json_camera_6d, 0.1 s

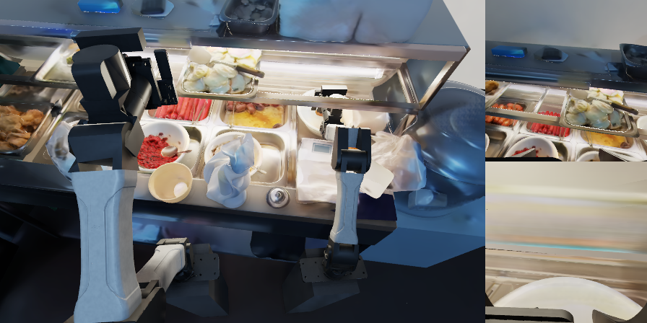R 355 -271 1156, 7 -78 63, 100 3 -8, 65. L -189 -161 555, -3 -70 71, 100 -6 -1, 74. Camera 842, -2 -55 -83
{"right": {"position": [0.355, -0.271, 1.156], "rotation": [-0.038, -0.631, -0.775, 0.997, 0.032, -0.076], "gripper": 0.065}, "left": {"position": [-0.189, -0.161, 0.555], "rotation": [-0.053, -0.711, -0.701, 0.998, -0.061, -0.013], "gripper": 0.074}}

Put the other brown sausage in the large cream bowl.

{"right": {"position": [0.348, -0.293, 1.111], "rotation": [-0.064, -0.452, -0.890, 0.996, 0.031, -0.088], "gripper": 0.066}, "left": {"position": [-0.189, -0.161, 0.555], "rotation": [-0.052, -0.710, -0.702, 0.998, -0.060, -0.013], "gripper": 0.074}}
